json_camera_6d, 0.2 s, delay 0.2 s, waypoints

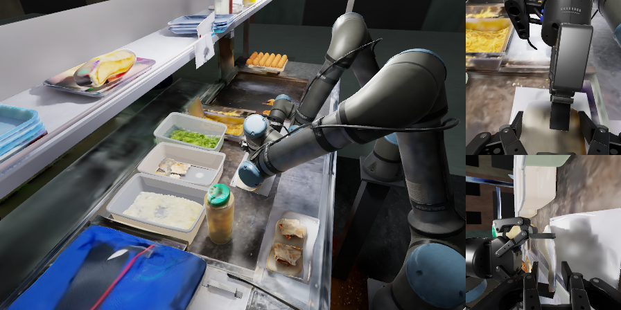R 123 -10 1159, -38 79 -48, 9 55 83, 38. L 114 -5 1162, 16 27 95, 96 18 -22, 80. Camera 740, 0 -80 -60
{"right": {"position": [0.123, -0.010, 1.159], "rotation": [-0.920, -0.271, 0.282, 0.093, 0.550, 0.830], "gripper": 0.038}, "left": {"position": [0.114, -0.005, 1.162], "rotation": [0.225, -0.946, 0.232, 0.960, 0.175, -0.217], "gripper": 0.080}}

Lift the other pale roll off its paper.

{"right": {"position": [0.119, -0.001, 1.152], "rotation": [-0.923, -0.264, 0.281, 0.095, 0.551, 0.829], "gripper": 0.026}, "left": {"position": [0.115, -0.005, 1.163], "rotation": [0.225, -0.946, 0.232, 0.960, 0.176, -0.216], "gripper": 0.080}}
